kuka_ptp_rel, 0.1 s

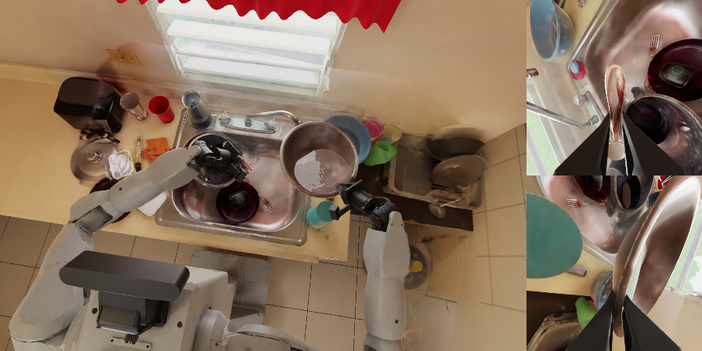R joints 23 -52 -26 115 21 35 60, 467 -425 369, 52 50 -70, 55 43 72, 9. L joints 37 30 -53 -108 -36 18 72, 536 -59 304, 27 -46 -85, -70 51 -50, 16. Camera 198 -197 1304, 28 4 -96, 14 -99 0

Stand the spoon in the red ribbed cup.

R: GRIP(0.0)
L: PTP_REL {A1 -1.53, A2 1.52, A3 1.76, A4 -1.24, A5 0.76, A6 -0.07, A7 -1.67}
L: GRIP(0.0)
